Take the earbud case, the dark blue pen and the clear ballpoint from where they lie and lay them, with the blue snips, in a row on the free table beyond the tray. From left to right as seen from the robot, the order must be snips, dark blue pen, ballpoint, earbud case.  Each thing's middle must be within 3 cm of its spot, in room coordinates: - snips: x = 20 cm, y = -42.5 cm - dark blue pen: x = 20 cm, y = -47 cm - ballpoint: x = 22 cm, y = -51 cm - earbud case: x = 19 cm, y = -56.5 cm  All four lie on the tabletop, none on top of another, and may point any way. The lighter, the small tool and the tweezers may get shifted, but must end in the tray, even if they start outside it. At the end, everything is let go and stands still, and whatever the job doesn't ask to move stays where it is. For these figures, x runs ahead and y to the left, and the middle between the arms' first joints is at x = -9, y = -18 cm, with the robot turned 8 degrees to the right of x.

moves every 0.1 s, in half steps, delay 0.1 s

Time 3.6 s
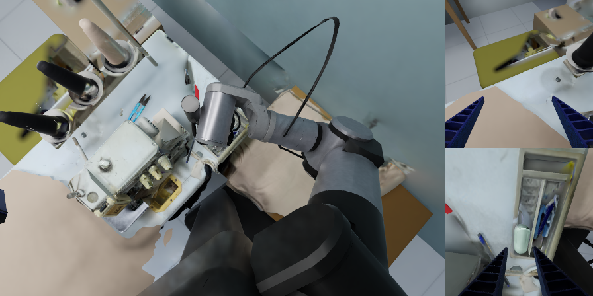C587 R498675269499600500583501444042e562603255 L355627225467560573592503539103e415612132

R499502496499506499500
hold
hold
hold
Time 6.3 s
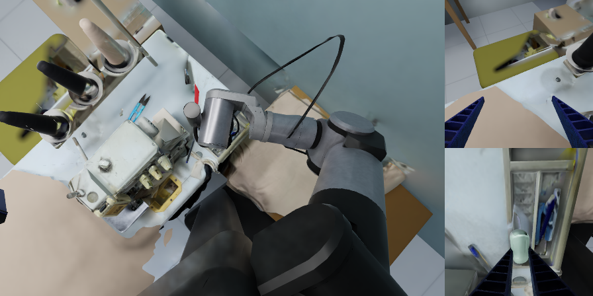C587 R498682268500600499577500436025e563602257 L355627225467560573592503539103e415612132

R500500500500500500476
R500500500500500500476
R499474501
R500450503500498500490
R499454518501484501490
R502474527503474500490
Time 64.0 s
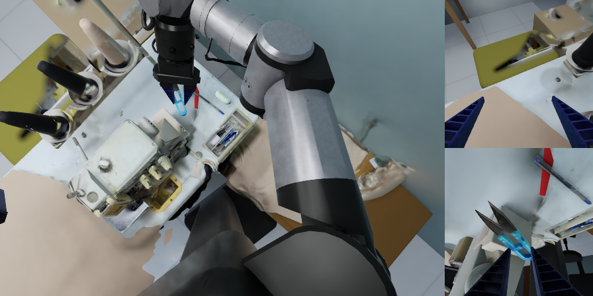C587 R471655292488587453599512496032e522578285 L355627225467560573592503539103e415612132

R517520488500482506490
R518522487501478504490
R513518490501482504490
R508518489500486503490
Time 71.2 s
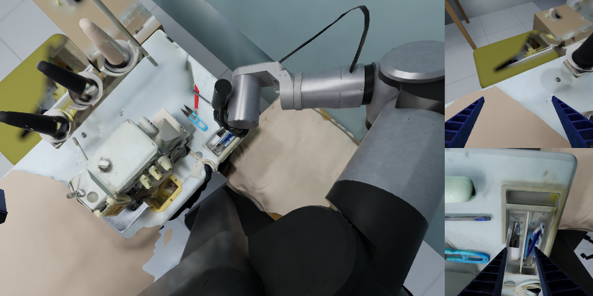C587 R509678275494600494581502441043e570572275 L355627225467560573592503539103e415612132

R508500497503512497500
R507498496503510497500
R508498497501512496500
R506498497500510497500
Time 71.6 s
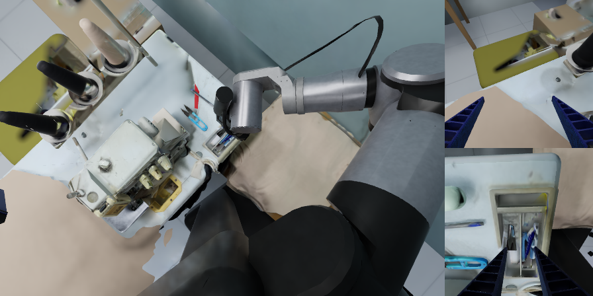C587 R511679274496600497575501434043e571572274 L355627225467560573592503539103e415612132

R506500500501510499500
R506500497501510499500
R506500497501510499500
R506500500503510497500
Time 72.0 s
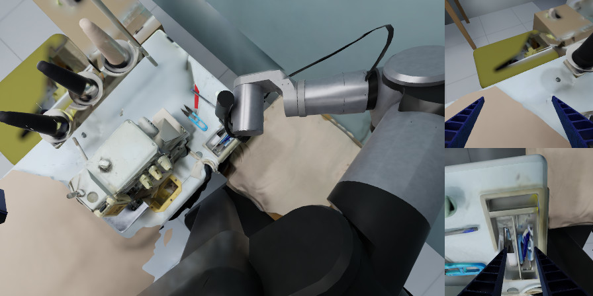C587 R513679273497600498570500428043e572572273 L355627225467560573592503539103e415612132

R507500498503510497500
R504500496501510499500
R504502496501510499500
R503500497501506499500
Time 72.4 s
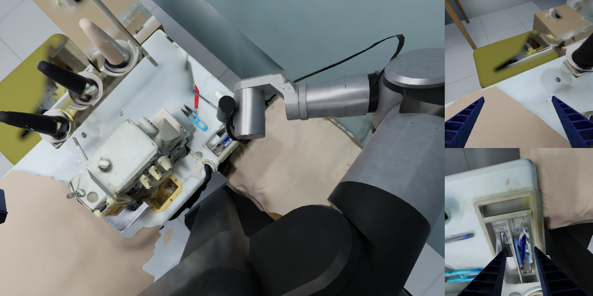C587 R515680273499600500564500423043e573573273 L355627225467560573592503539103e415612132

hold
R496498499
R496498501
R496498501
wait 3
R499500499500500500474
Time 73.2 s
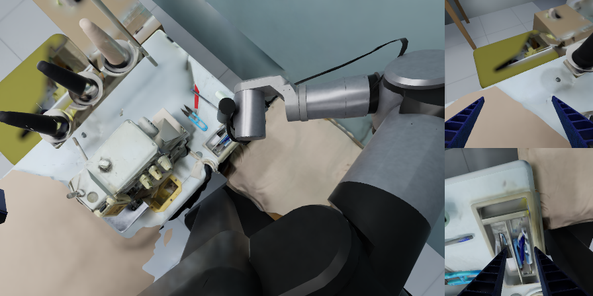C587 R515680273500600500562500422043e573573272 L355627225467560573592503539103e415612132

R500500500500500500474
R500500500500500500484
hold
hold
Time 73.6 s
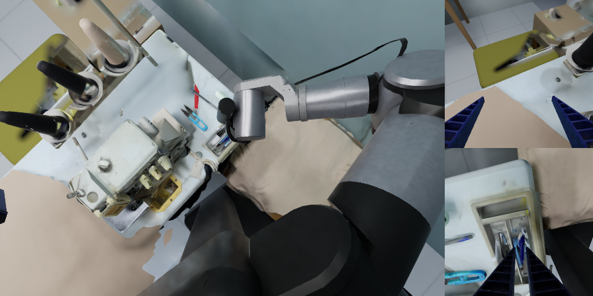C587 R515680273500600500562500422018e573573272 L355627225467560573592503539103e415612132

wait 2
R500504500
R500508500
R500510497500502500500
R501508496
R503510497
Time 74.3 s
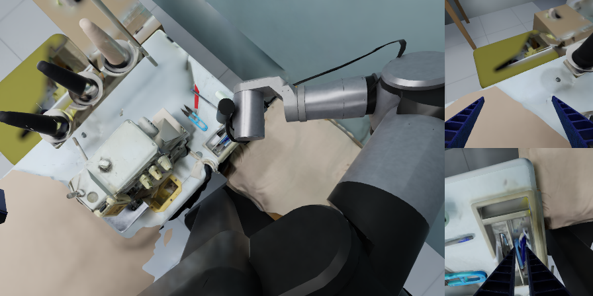C587 R514681273499600500562500422017e573574272 L355627225467560573592503539103e415612132

R503512497
R503512497
R503508497
R504508499
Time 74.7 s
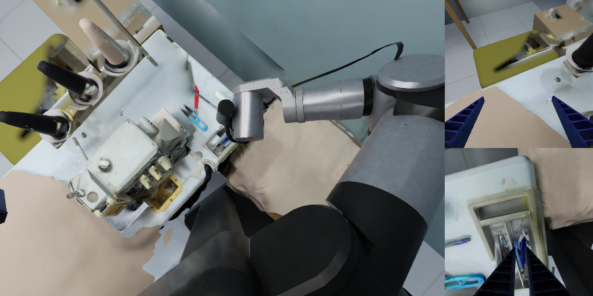C587 R514683273499600500562500421017e572575272 L355627225467560573592503539103e415612132

R503510497
R503510497
R503510497
R501506499
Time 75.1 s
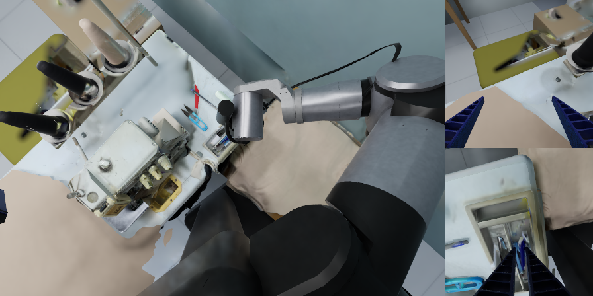C587 R514684273500600500562500421017e572576272 L355627225467560573592503539103e415612132

R501506499
R501506499
R501506499
R501504499
R501504499
R501504499
R501506499
R501506499500502500483
R501504499500502500483
R504502499500500500492
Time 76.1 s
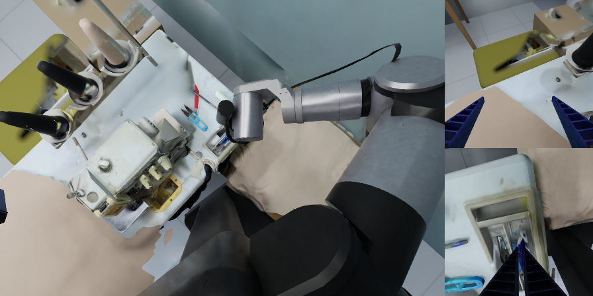C587 R514684273500600500562500421009e572576272 L355627225467560573592503539103e415612132

R506500497499500499493
R504500496499500499493
hold
hold
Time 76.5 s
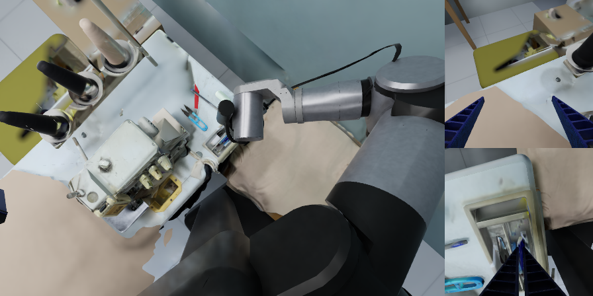C587 R515684272500600500561500421008e572575272 L355627225467560573592503539103e415612132

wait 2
R500480500500504500493
R499460501500506500493
R489464511501518501493
R480480514500530503493
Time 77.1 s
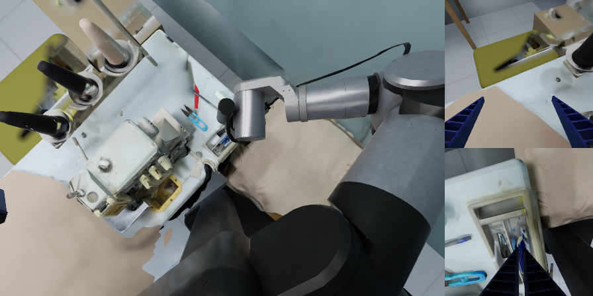C587 R514679273500600499558499418008e573573272 L355627225467560573592503539103e415612132

R478490514499534501493
R478496514500536500493
R476496516500536500493
R476496516501536501493
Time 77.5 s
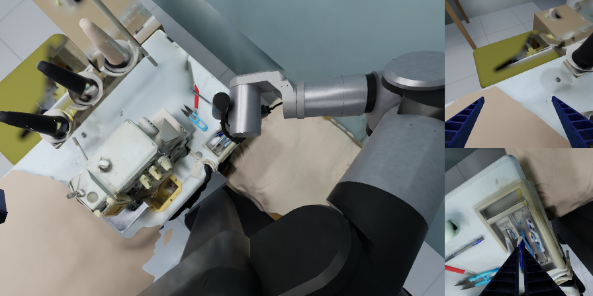C587 R510677275500600499535499406008e572574272 L355627225467560573592503539103e415612132

R475498517501536501493
R476500516500536500493
R475498517500536500493
R473498519501536501493
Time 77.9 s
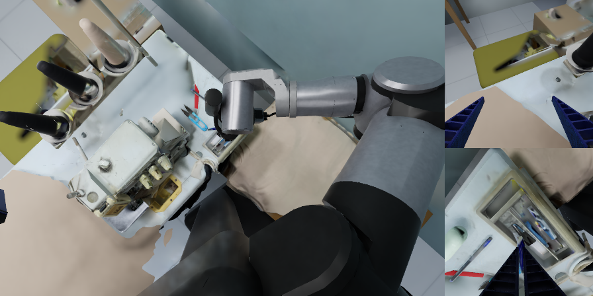C587 R506677278499600499509499400008e570578272 L355627225467560573592503539103e415612132

R475498520501536501493
R476500519500534500493
R483500514500520500493
R485498513500520500493
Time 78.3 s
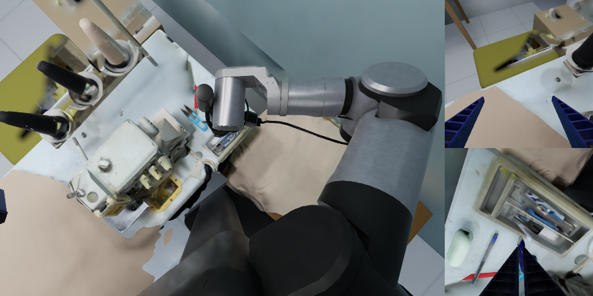C587 R501677281499600499485499401008e567582272 L355627225467560573592503539103e415612132

R485498513500526500493
R482498513501522501493
R485500513500520500493
R486500512500520500493
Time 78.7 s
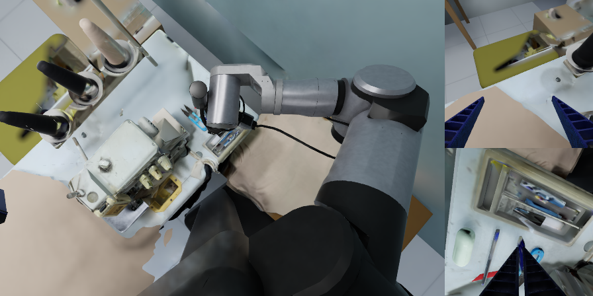C587 R499676283499600500470499405008e565584272 L355627225467560573592503539103e415612132

R486500512500520500493
R489502509500516500493
R490502510501514501493
R492502509501514501493
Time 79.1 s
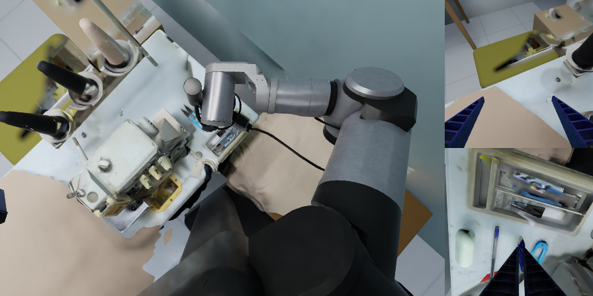C587 R496676285499600499458499409008e563587272 L355627225467560573592503539103e415612132

R492504509500514500493
R493504507500512500493
R492502509501512499493
R493502507500512500493
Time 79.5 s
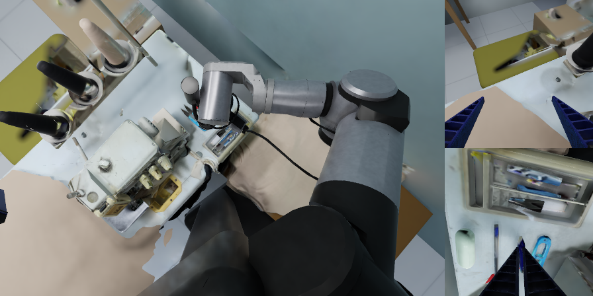C587 R495677286499600500450499414008e561588272 L355627225467560573592503539103e415612132

R493506504500508500493
R496508504
R496510501500504500493
R497510503
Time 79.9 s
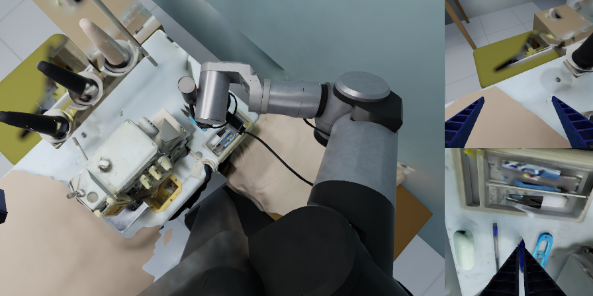C587 R494678287499600500445500416008e560590272 L355627225467560573592503539103e415612132

R499512501500504500493
R499512501
R499508501500504500493
R500504500
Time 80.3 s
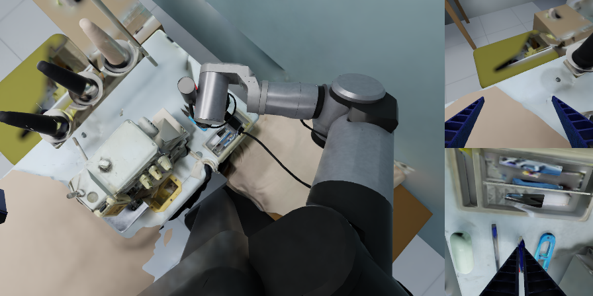C587 R493680287500600500443500418008e559591271 L355627225467560573592503539103e415612132

hold
hold
hold
R499502499500500500522
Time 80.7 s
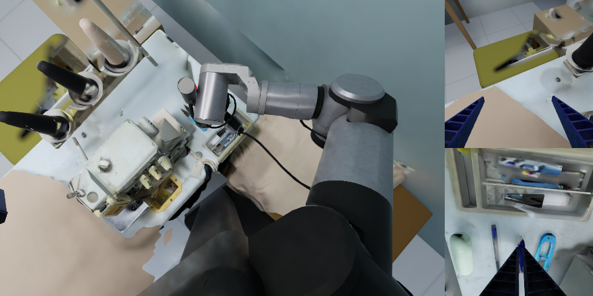C587 R494680287500600500443500418008e559591271 L355627225467560573592503539103e415612132

R497502500500500500522
R500502500500500500517
hold
hold
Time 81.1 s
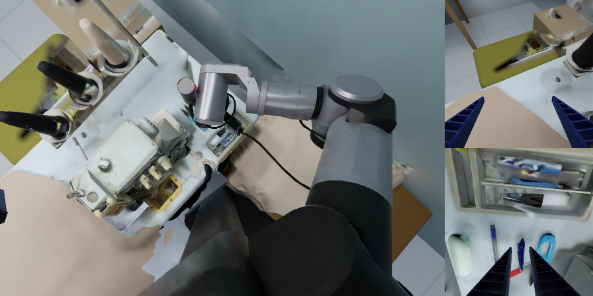C587 R493680287500600500443500418029e559591271 L355627225467560573592503539103e415612132

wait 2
R504466504
R507432507
R506406517
R507402515
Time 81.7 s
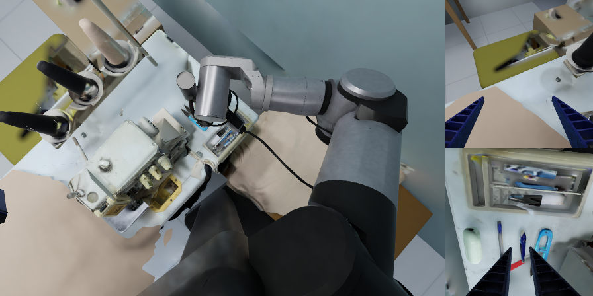C587 R495672288500600500443500418029e561587273 L355627225467560573592503539103e415612132

R503440511
R497480506
hold
hold
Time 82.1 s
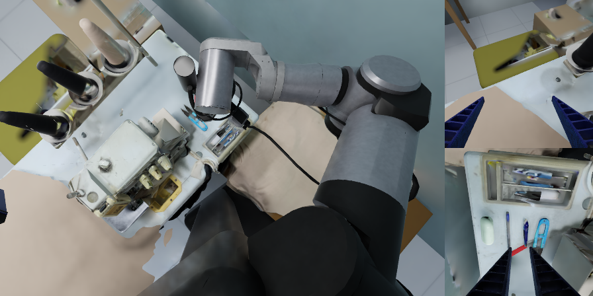C587 R496662289500600500443500418029e563582275 L355627225467560573592503539103e415612132

hold
hold
hold
hold
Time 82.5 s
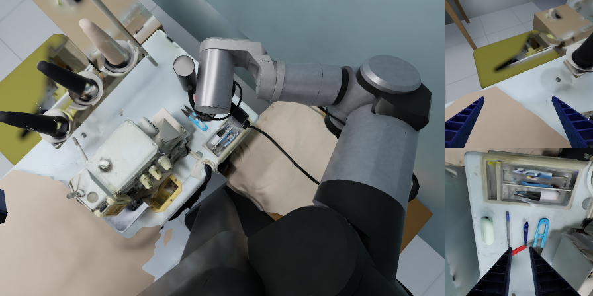C587 R495662289500600500443500418029e563582275 L355627225467560573592503539103e415612132

hold
hold
hold
hold
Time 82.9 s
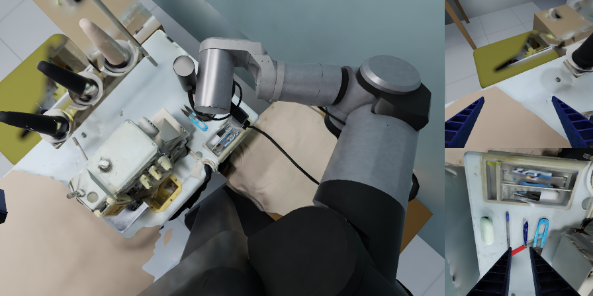C587 R495662289500600500443500418029e563582275 L355627225467560573592503539103e415612132

hold
hold
hold
hold
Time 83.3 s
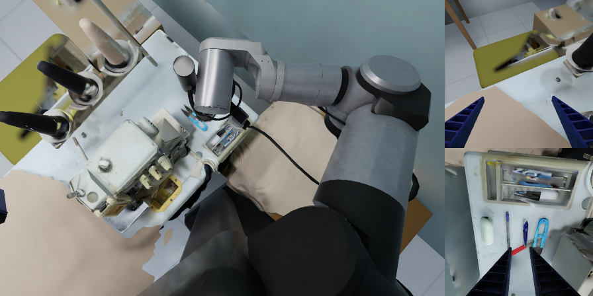C587 R495662289500600500443500418029e563582275 L355627225467560573592503539103e415612132

done
